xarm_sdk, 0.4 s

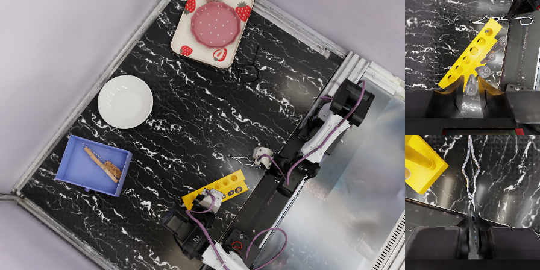R 65 -42 24, 60 18 -78, 28 -96 0, 5. L 166 194 153, 13 -76 -64, -99 -17 0, 28. Camera 162 221 1494, 11 -15 -98, -82 -58 0
right.set_servo_cartesian([64.8, -41.8, 24.3, -179.8, -38.9, 16.3])
right.set_gripper_position(45)
left.set_servo_cartesian([165.6, 194.1, 152.9, -179.8, -50.2, -80.4])
left.set_gripper_position(272)

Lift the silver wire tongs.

right.set_servo_cartesian([64.9, -42.0, 46.3, -179.9, -38.8, 16.3])
right.set_gripper_position(6)
left.set_servo_cartesian([160.2, 215.5, 170.5, -180.2, -50.2, -80.0])
left.set_gripper_position(269)
